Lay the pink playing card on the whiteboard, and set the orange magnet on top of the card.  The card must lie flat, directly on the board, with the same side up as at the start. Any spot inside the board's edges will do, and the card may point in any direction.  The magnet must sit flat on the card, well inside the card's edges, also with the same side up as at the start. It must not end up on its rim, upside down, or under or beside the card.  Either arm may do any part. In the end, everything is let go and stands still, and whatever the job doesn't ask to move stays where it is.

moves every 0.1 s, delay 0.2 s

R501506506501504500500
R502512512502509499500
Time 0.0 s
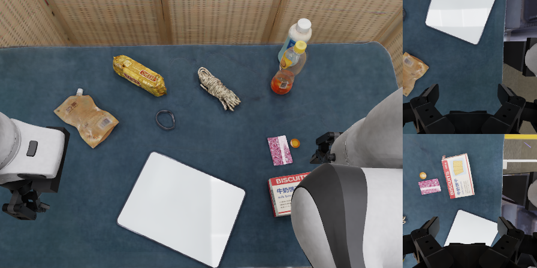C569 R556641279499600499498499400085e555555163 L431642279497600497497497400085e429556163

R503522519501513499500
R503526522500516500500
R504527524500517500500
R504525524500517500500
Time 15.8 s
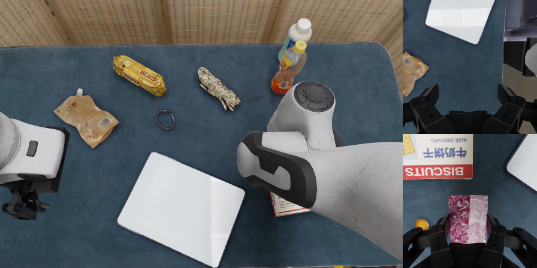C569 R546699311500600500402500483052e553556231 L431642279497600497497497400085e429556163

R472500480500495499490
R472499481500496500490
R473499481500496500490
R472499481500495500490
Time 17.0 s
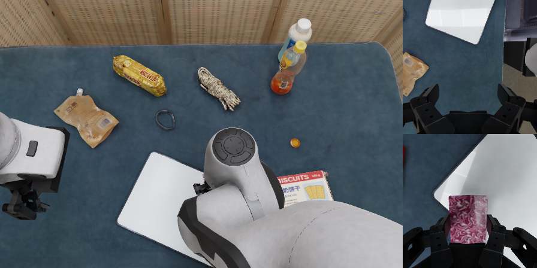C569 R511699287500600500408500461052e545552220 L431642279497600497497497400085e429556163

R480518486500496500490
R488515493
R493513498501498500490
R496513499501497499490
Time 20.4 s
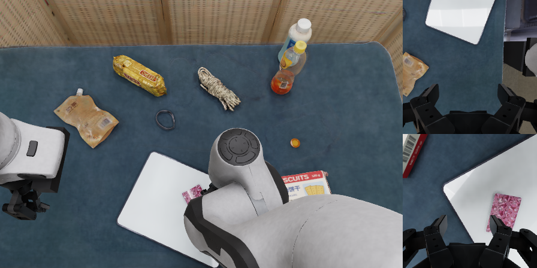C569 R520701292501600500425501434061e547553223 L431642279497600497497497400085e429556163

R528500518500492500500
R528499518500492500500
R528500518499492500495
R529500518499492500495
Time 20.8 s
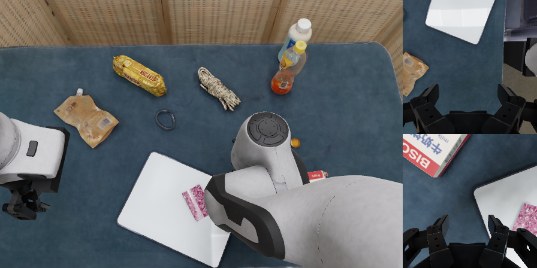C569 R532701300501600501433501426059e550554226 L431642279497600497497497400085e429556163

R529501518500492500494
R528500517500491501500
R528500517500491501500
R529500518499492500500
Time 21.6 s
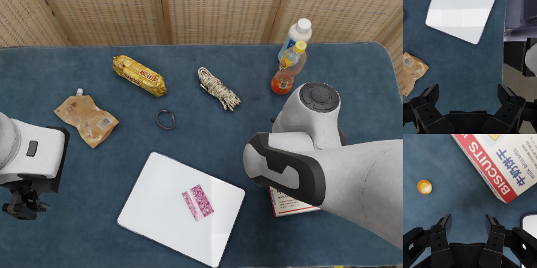C569 R556701316501600501453501412051e557557234 L431642279497600497497497400085e429556163

R527501518500492500500
R524502516499492500500
R515503510499495500500
R511506507499496501500
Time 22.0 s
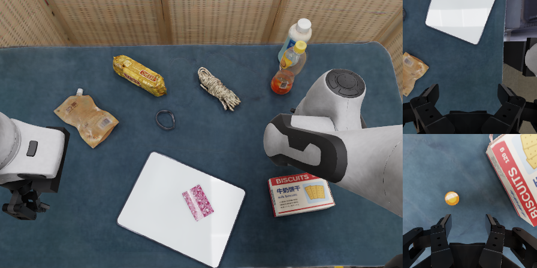C569 R568702323501600501464501407051e561560239 L431642279497600497497497400085e429556163

R508509505500496501500
R508511506500496500500
R507509506500497500500
R505505504500498500500
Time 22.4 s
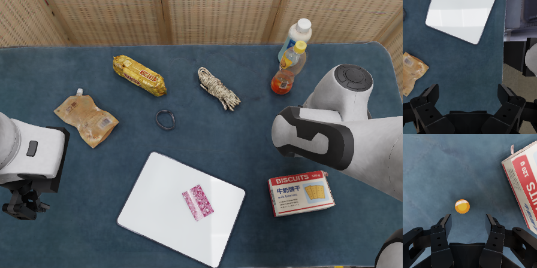C569 R572705326500600500469500405051e563563242 L431642279497600497497497400085e429556163

R503502503
R502504500
R500506500500498500500
R500508501
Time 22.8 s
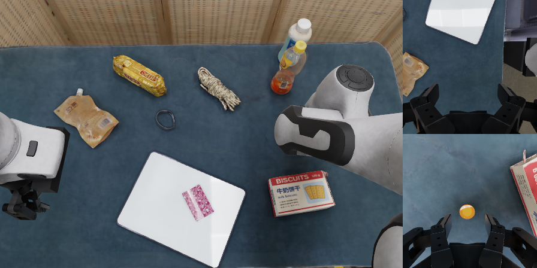C569 R574707327501600500471500404051e564565245 L431642279497600497497497400085e429556163

R500507501
R500504501
hold
hold
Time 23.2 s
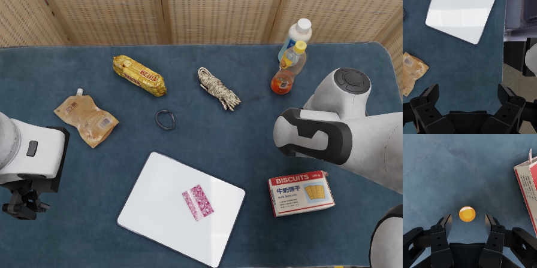C569 R574710327501600500472500404051e565566246 L431642279497600497497497400085e429556163

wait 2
R501503500
R501506500
R501508501
R500508501
R501507501
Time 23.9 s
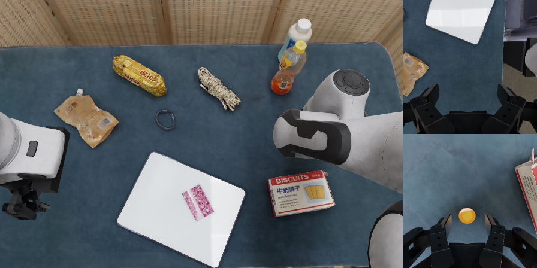C569 R574712327501600500472500404051e565567247 L431642279497600497497497400085e429556163

R501507500
R501507501
R500507501
R500507501
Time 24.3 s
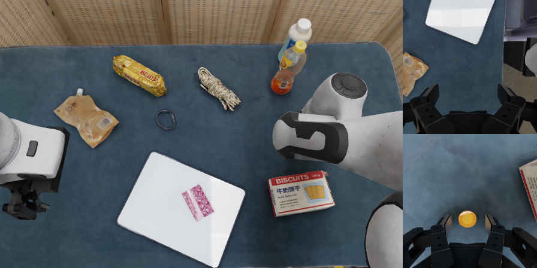C569 R574715327501600500472500404051e565568249 L431642279497600497497497400085e429556163

R500507500
R500506500
R500505500
R500500500
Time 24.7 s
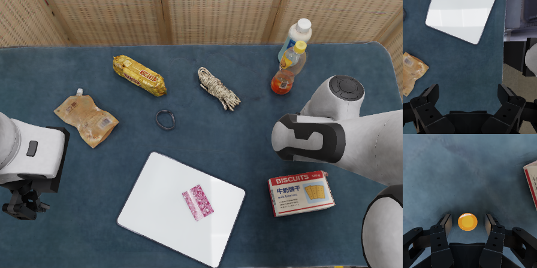C569 R575717327501600500472500404051e566569251 L431642279497600497497497400085e429556163

hold
R500499500
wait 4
R500499499500500500492
R500498499500500500492
R500498499500500500460
R500499499500500500460
R500499500500500500461
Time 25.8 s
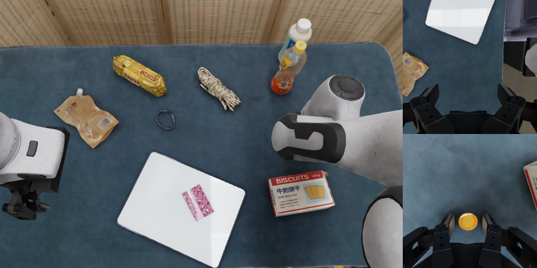C569 R575716327501600500472500404039e566569250 L431642279497600497497497400085e429556163

R499500499500500500470
R499500499500500500473
R499500499500500500473
R500498500500500500473
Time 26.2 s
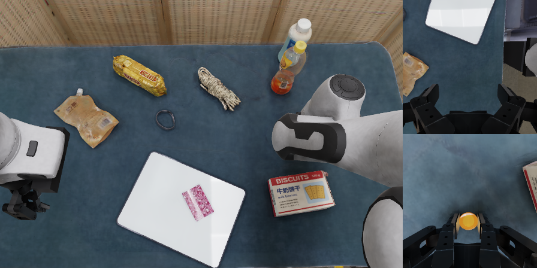C569 R575716327501600500472501404027e565569250 L431642279497600497497497400085e429556163

R500496500
R500489500
R500484501
R500480501
R499481500
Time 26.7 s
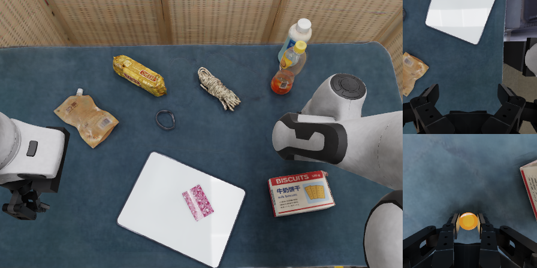C569 R575712327501600500472501404027e565567248 L431642279497600497497497400085e429556163

R500489499
R500496500
hold
hold
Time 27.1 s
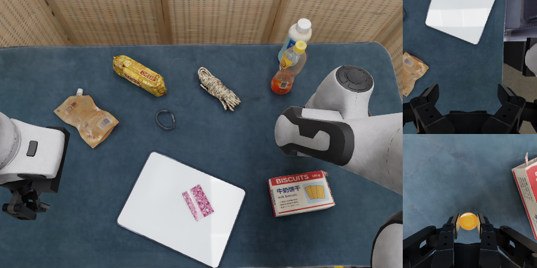C569 R575707327501600500472500404027e564565245 L431642279497600497497497400085e429556163

R500500502
hold
hold
hold
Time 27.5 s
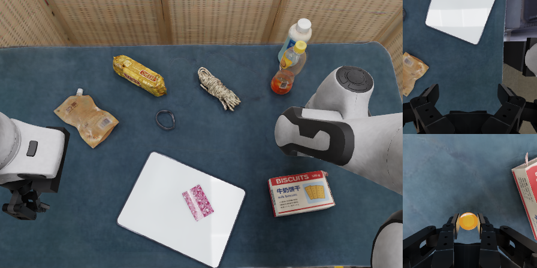C569 R575708327501600500472500404027e564565245 L431642279497600497497497400085e429556163

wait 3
R495494497500498500490
R490487495500496501490
R481482488500494501490
R477483483500493500490
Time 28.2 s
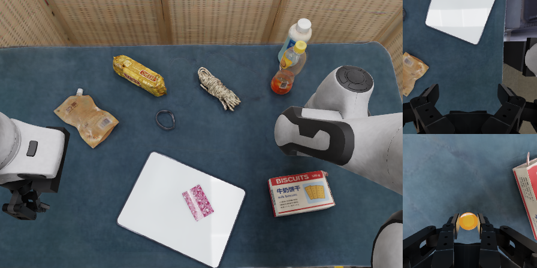C569 R573706327500600501475501403027e564563243 L431642279497600497497497400085e429556163

R473490480500493500490
R472494481500493500490
R473497482500493500490
R473498481500492499490
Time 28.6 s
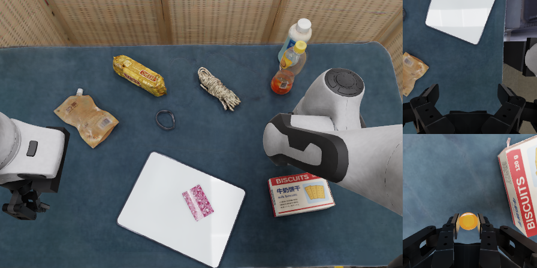C569 R562701320499600500486500401027e560559237 L431642279497600497497497400085e429556163

R472499481500492499490
R473499481500493499490
R474499482501493500490
R474499481501493500490
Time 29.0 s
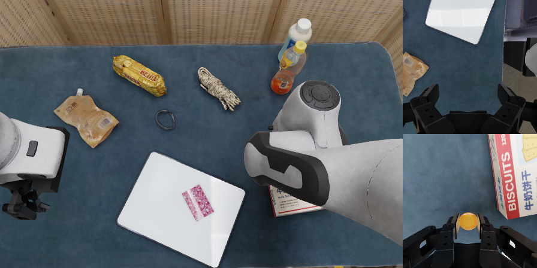C569 R550701312500600500497500400027e557556232 L431642279497600497497497400085e429556163

R472499481500493500490
R472499481500493500490
R472499482500493500490
R473499481500492500490
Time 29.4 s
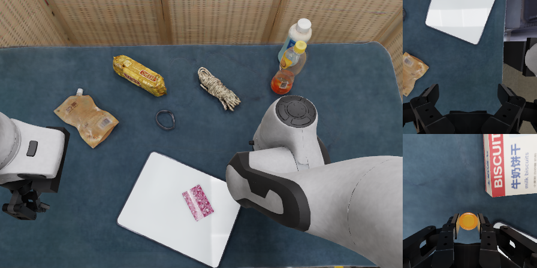C569 R539701305500600500509500400027e553555228 L431642279497600497497497400085e429556163

R473499482500492500490
R473498482501493500490
R473499481500493500490
R473499481500493499490
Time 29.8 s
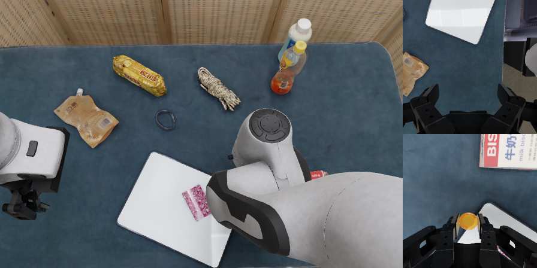C569 R527701298499600500520501402027e550553225 L431642279497600497497497400085e429556163

R472499482500493499490
R473499481500493499490
R474500481500493500490
R474501482501493500490
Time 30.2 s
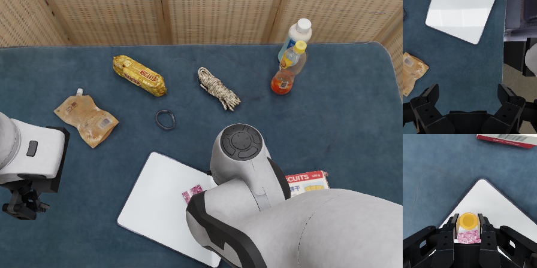C569 R515701290500600500531500405027e547553222 L431642279497600497497497400085e429556163

R475507483500493500490
R478511485500494500490
R487511492500496500490
R494512497501497500490
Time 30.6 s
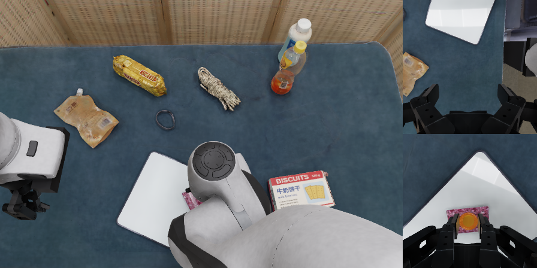C569 R505703283499600500541500409027e544553222 L431642279497600497497497400085e429556163

R497513499501497499490
R496515497500497499490
R497513498500497500490
R498508500
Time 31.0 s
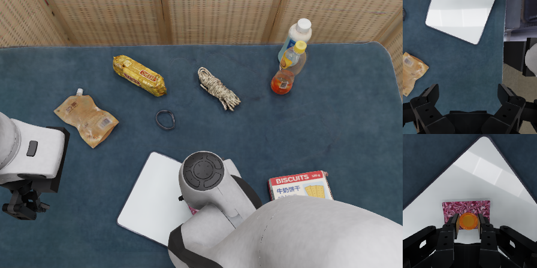C569 R502709281500600500546500411027e543555227 L431642279497600497497497400085e429556163

R500504500
R500505499500499499490
R500506500
R500509500500499500490
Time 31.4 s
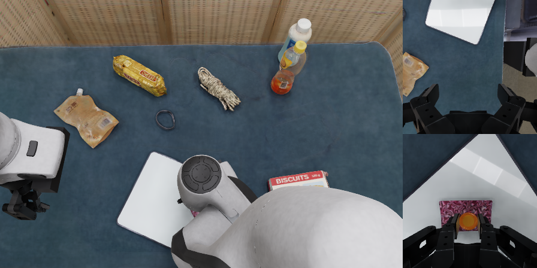C569 R502711281499600501548501412027e542557231 L431642279497600497497497400085e429556163

R500508500
R501505500
hold
hold
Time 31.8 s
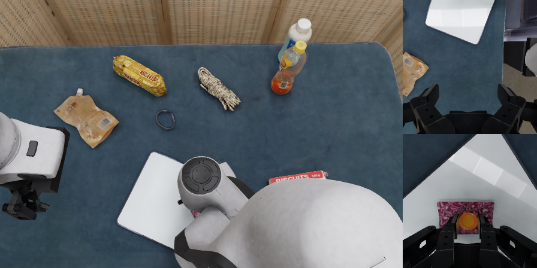C569 R502714281499600500548501412027e542558234 L431642279497600497497497400085e429556163

hold
hold
hold
hold
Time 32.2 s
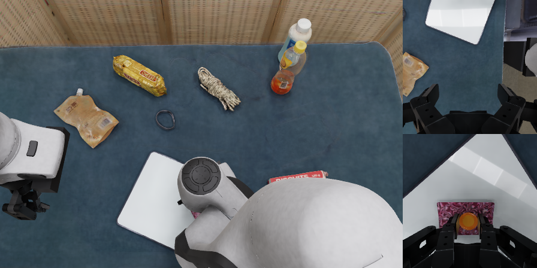C569 R502714281499600500548501412027e542558234 L431642279497600497497497400085e429556163

hold
hold
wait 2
R500499500500499500519
R500499500500499500519
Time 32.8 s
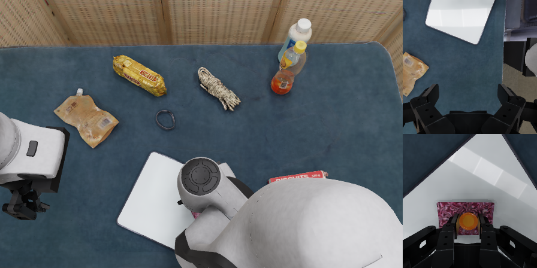C569 R502714281499600501548501412027e542558234 L431642279497600497497497400085e429556163

R500499500500500500519
R500498500500500500512
R500492500500500500507
R500486500
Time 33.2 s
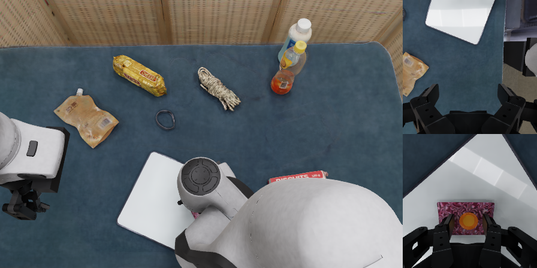C569 R502714281499600501549501413046e542558233 L431642279497600497497497400085e429556163

R501476500500500499518
R501471499499500500515
R500467498499500500532
R500466498500499500524
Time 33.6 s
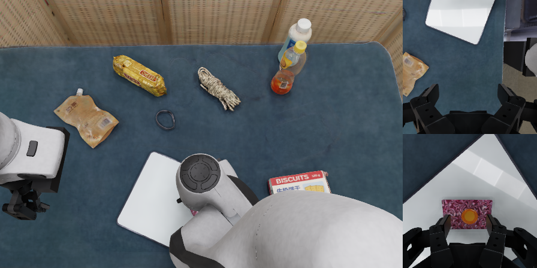C569 R502705282500600501548501413062e543554224 L431642279497600497497497400085e429556163

R500467498500499500520
R500468499500500500514
R500474499499500500506
R499479499
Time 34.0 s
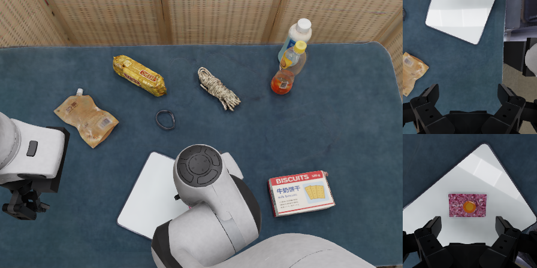C569 R502691282500600501549501413085e544550210 L431642279497600497497497400085e429556163

R499490499
R500497500
hold
hold
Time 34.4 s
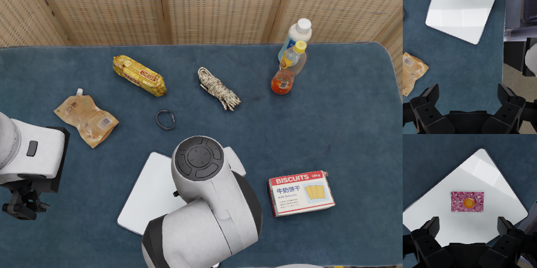C569 R502686281500600501549500413085e544549202 L431642279497600497497497400085e429556163

hold
hold
hold
hold
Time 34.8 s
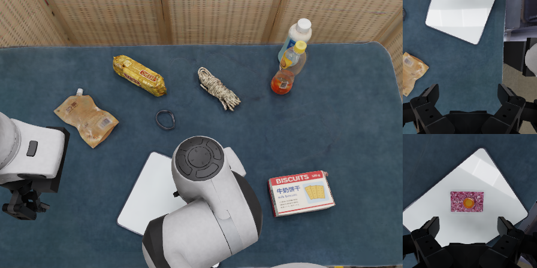C569 R502686281500600500549500413085e544549203 L431642279497600497497497400085e429556163

hold
hold
hold
hold
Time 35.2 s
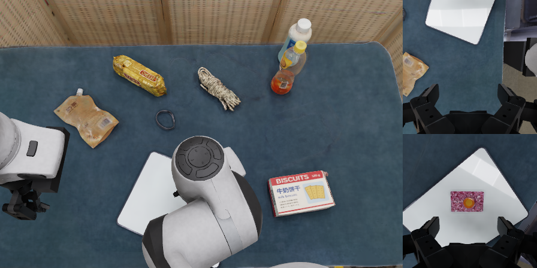C569 R502686281500600500549500413085e544549203 L431642279497600497497497400085e429556163

hold
hold
hold
hold
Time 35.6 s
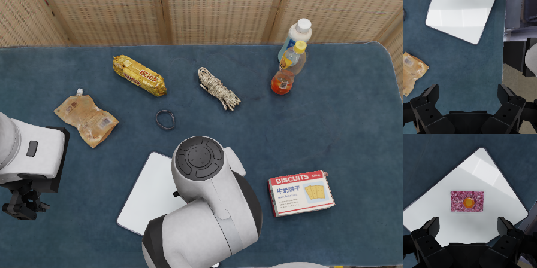C569 R502686281500600500549500413085e544549203 L431642279497600497497497400085e429556163

hold
hold
hold
hold
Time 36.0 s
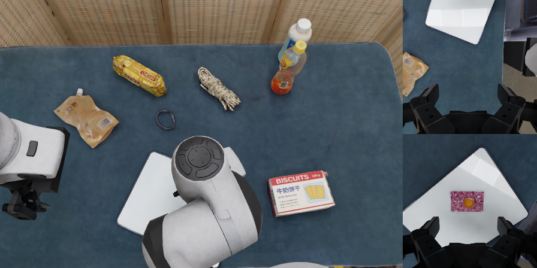C569 R502686281500600500549500413085e544549203 L431642279497600497497497400085e429556163

done
